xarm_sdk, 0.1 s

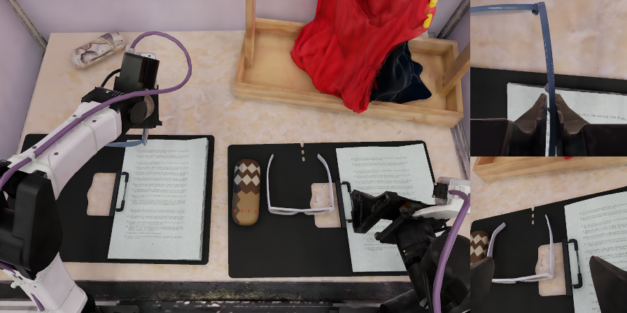R 209 -260 205, 96 8 -28, -2 -95 -32, 87. L 444 216 95, 58 13 -80, 4 -99 -13, 7. Camera 3 -17 841, 41 3 -91, 1 -100 -3
right.set_servo_cartesian([209.4, -259.7, 205.1, -130.7, -64.6, -47.5])
right.set_gripper_position(850)
left.set_servo_cartesian([444.2, 215.7, 95.4, -170.9, -35.7, -3.0])
left.set_gripper_position(68)

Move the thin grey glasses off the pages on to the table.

right.set_servo_cartesian([209.4, -259.7, 205.2, -130.6, -64.6, -47.5])
left.set_servo_cartesian([488.2, 233.9, 104.0, -172.2, -38.4, -4.3])
left.set_gripper_position(0)
